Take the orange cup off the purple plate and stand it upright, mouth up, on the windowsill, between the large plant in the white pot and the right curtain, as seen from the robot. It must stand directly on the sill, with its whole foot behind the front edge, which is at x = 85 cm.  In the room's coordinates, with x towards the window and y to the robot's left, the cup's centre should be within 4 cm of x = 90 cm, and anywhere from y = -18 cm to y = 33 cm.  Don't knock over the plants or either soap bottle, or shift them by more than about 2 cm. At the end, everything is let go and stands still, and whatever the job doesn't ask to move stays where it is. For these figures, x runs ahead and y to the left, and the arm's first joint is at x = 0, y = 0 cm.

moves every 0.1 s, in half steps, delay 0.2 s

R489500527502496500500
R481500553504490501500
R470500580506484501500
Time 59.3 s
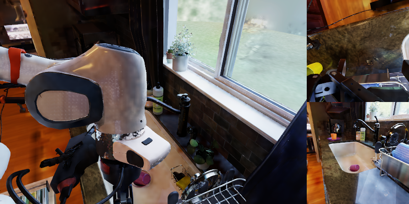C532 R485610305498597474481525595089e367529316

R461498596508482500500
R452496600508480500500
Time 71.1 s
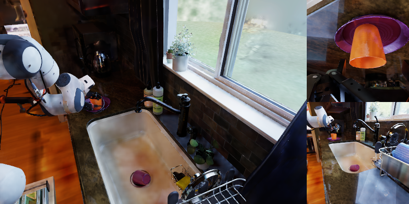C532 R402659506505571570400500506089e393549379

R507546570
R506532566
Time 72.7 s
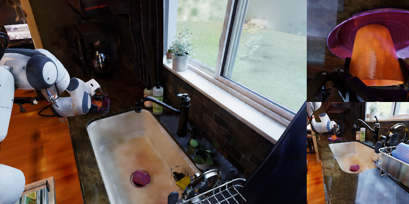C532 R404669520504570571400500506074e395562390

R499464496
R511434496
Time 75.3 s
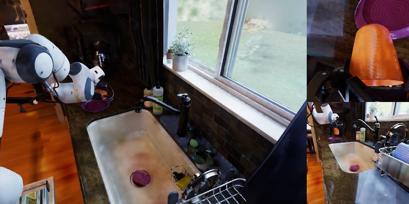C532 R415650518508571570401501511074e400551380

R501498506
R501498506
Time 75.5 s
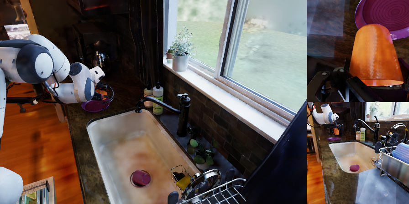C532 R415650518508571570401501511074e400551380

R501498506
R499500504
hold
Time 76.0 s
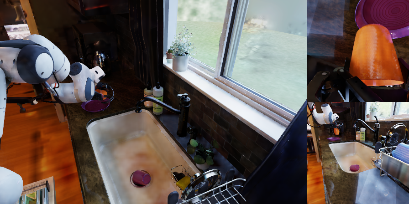C532 R415650519508571570401500511074e400551381

hold
hold
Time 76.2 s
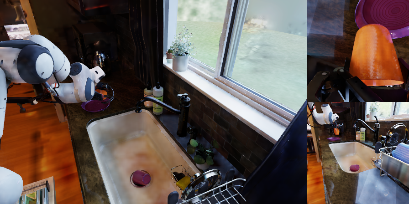C532 R415650519508571570401500511074e400551381

R515474495500504502490
R531450491
R557418481500508500490
R579396469498510500490
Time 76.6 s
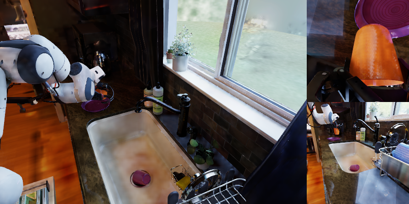C532 R415650519508571570401500512074e400551381

R596384453496512499490
R602380441494514499490
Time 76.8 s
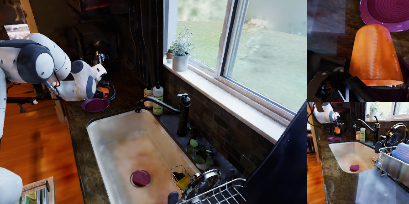C532 R420644520510569572401499514074e402550379

R608388430494514499490
R608398423492514500490
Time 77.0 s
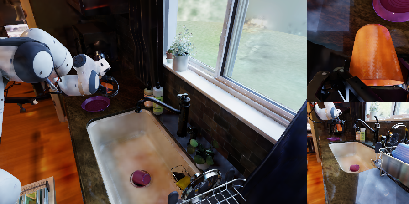C532 R426638519512569572402499518074e403547376

R609410417491512498490
R610420415491512498490
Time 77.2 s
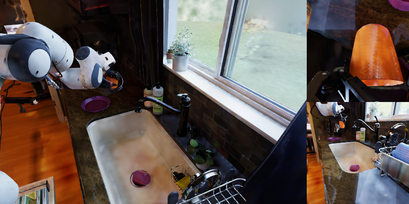C532 R438626516516568571403498524074e406543370

R597436420491510498490
R582450425491510498490
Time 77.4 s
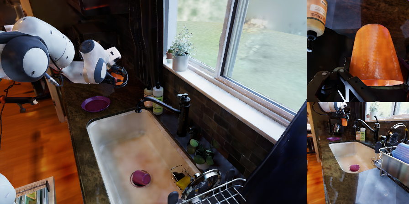C532 R447619512519569570404497529074e408540365

R569458432491508496490
R545472445493504497490
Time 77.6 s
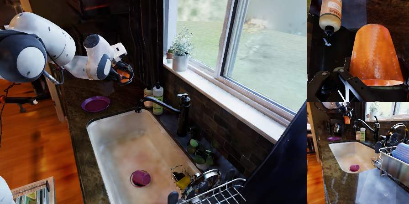C532 R457613508523569569406497534074e409538361

R546472447493504497490
R554472447493504497490
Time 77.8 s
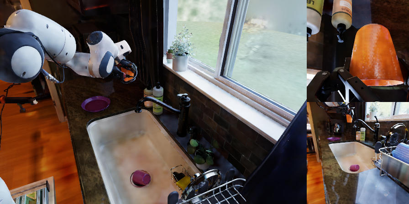C532 R463610505525569568407497537074e409537359

R566468445491506498490
R555472451491504498490
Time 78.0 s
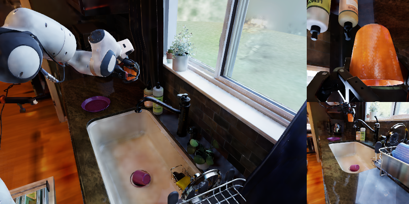C532 R467608503527569567408497539074e409536358

R558468455493504497490
R560468456493504497490
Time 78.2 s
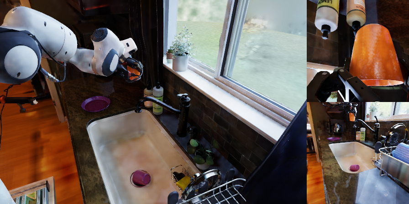C532 R471607501528569567409497541074e409536357

R570466454493506497490
R559472459493504497490
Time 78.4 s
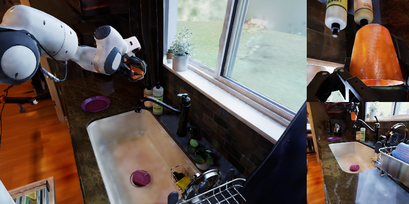C532 R476605498530569566410497544074e410536355

R563472460493504497490
R567474459493506497490
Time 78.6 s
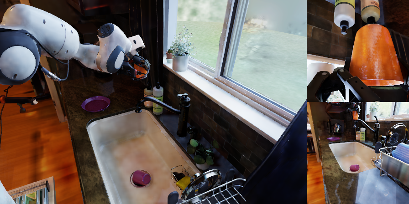C532 R481602496532569565411497546074e410535355

R577472457493506497490
R565476461493504497490
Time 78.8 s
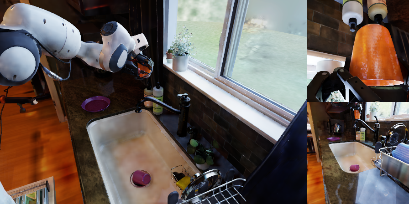C532 R486600494533569564413497548074e411535354

R570478462493504497490
R574480466493506497490
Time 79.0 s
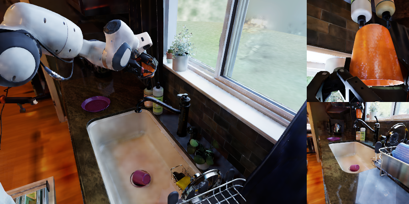C532 R493598491536569563414497552074e412535353

R583480466493508497490
R570486473493504497490
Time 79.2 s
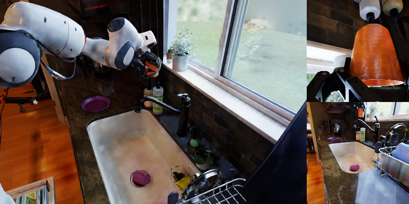C532 R498596489537569562416497554074e413535353

R574490474494506499490
R580492474494506499490
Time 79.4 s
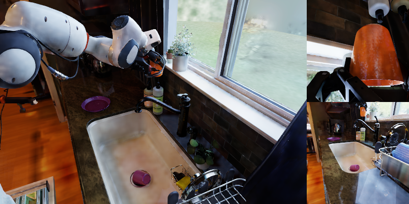C532 R504594486539569560417498556074e414536353

R590490472494506499490
R577490477494506499490
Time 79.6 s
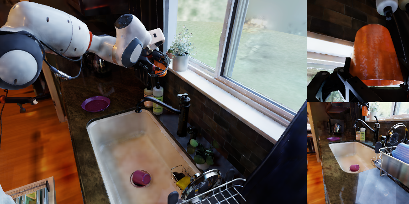C532 R509593484541569559419498558074e415536353

R581492478494506499490
R584494480496506499490
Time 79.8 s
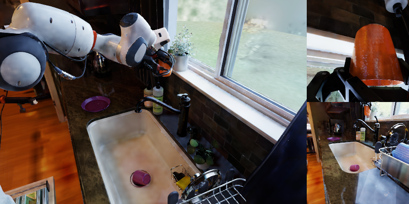C532 R515592482542570558421498561074e417537353

R593494478496506499490
R580496481496504499490
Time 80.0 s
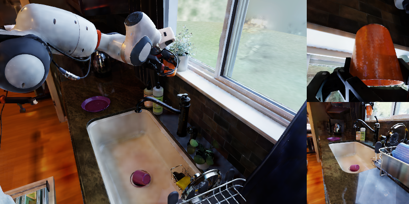C532 R520591481544570557422498563074e419538354

R584498480494504499490
R588500481494504499490
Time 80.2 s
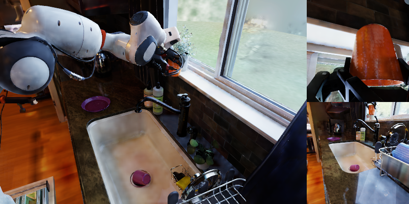C532 R526591479545570556424498565074e421540355

R598500481494506499490
R584502484496504499490
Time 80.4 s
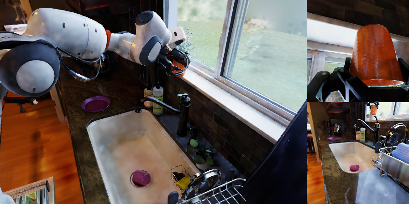C532 R531590478546570555425498566074e423541356

R589508485496504499490
R591514486496504499490
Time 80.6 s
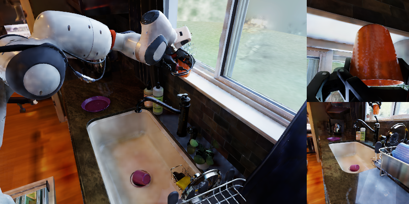C532 R538590476548570553427498569074e426544357

R599516485496504499490
R583514486
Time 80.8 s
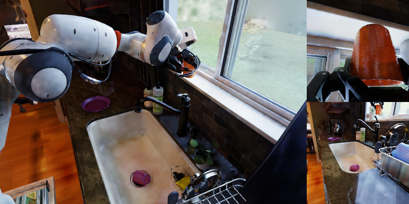C532 R544591475549570552429498570074e429546359

R578520489496502499490
R570524491
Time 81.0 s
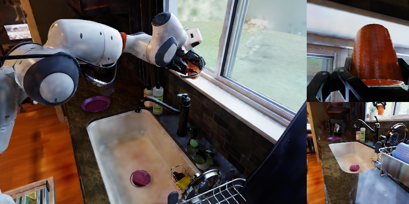C532 R548592475550570551430498571074e432549360

R564524494496500499490
R558522494
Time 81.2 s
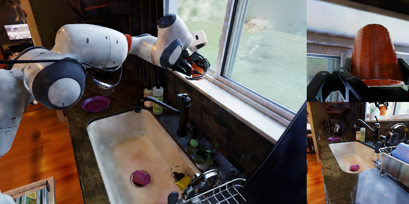C532 R554594474551570550431498573074e435553361

R547522492495500497490
R539522492
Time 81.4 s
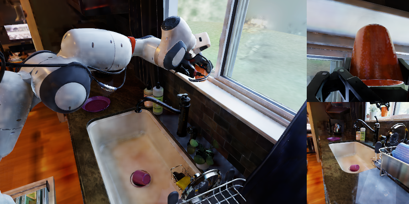C532 R558595474551570550432498573074e437556363

R531520491
R527518490
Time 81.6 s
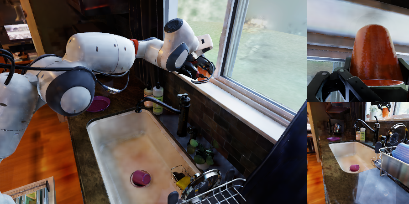C532 R560597474552570549433498574074e439558364

R525516491
R522512489
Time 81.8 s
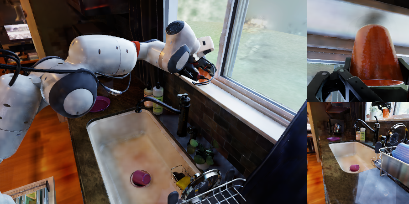C532 R562599474552570549433498574074e440560364

R522512487
R520514488
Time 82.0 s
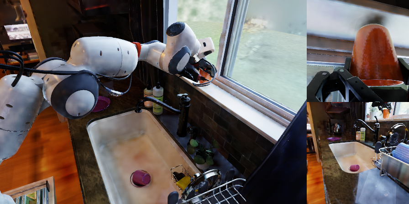C532 R563600474552570549433498574074e441561365

R520510488
R517508486
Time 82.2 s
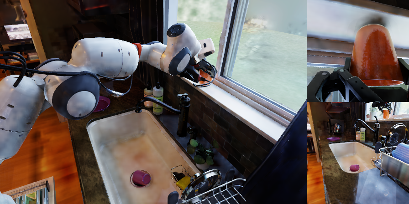C532 R563601475552570549433498574074e441562365

R515508486
R515508486
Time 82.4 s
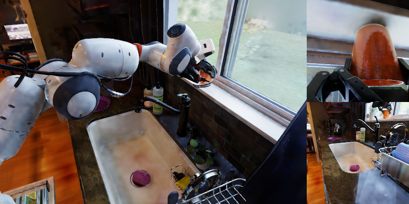C532 R563601475552570549433498574074e441562365

R515508486
R515508486
R514508487
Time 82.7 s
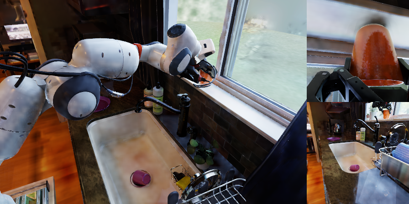C532 R563601475552570549433498574074e441562365

R510508490
R505508495
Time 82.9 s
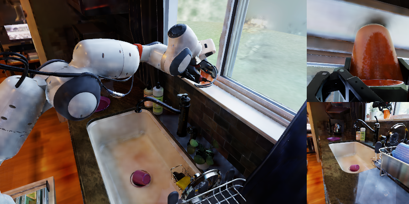C532 R564601474552570549433499574074e442562365

R500506498
R496506501
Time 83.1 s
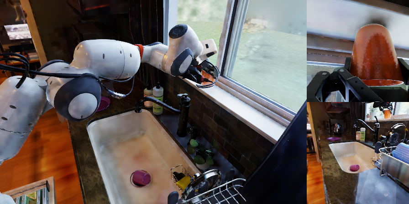C532 R565601473552570548432500574074e442563365

R496506501
R496506501
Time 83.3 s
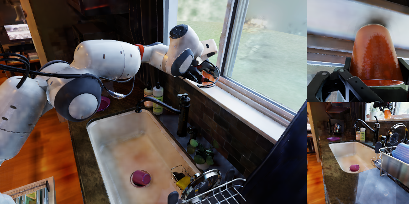C532 R566602473553570548432500573074e442563365

R496506501
R496506501
R496506501
R496506501
R496506501
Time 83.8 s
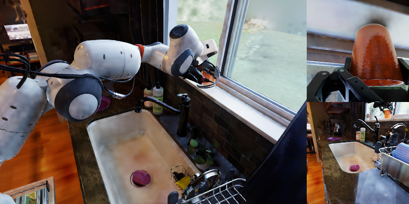C532 R566602473553570549432500573074e442563365

R496506501
R496506501498500502516
R496506501498500502516
